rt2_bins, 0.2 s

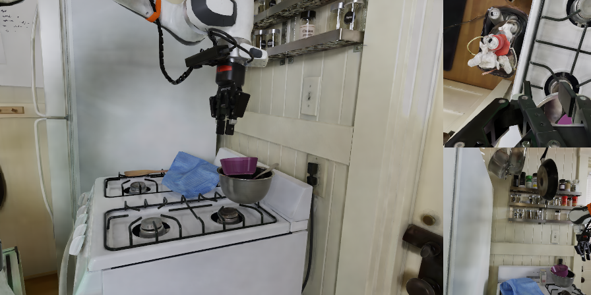R 513 -144 283, -16 -9 -98, 7 99 -10, 35. Camera 74 -656 361, 63 75 -18, 77 -64 4

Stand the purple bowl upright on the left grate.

0 149 134 119 129 124 116 153
